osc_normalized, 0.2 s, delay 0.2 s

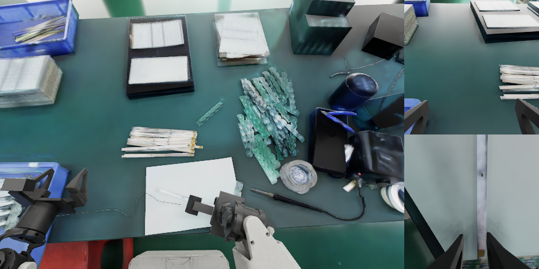R 363 -164 24, 14 14 -98, 95 -28 9, 24. L 451 234 134, 94 -3 -35, -3 -100 3, 89. Camera 333 -113 624, 42 0 -91, 0 -100 0

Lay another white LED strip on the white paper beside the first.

[0.121, 0.113, 0.061, -0.005, -0.018, 0.047, 0.12, 0.000, 0.000, 0.000, 0.000, 0.000, 0.000, -0.98]
